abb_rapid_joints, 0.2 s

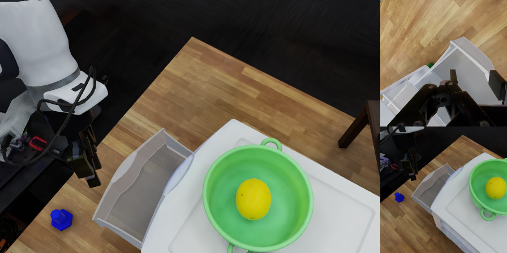R joints -28 -28 64 -168 -5 166 -10, 378 131 195, 42 -26 -87, -65 58 -48, 48. Camera 686 27 873, -29 38 -88, 80 60 0
MoveAbsJ [-28.0,-28.2,63.9,-168.1,-4.8,166.5,-10.0], vmax, fine, tool0;
g_MoveTo 48.0;

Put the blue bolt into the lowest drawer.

MoveAbsJ [-17.5,-18.6,43.8,-170.3,4.6,161.1,-22.7], vmax, fine, tool0;
g_MoveTo 48.4;
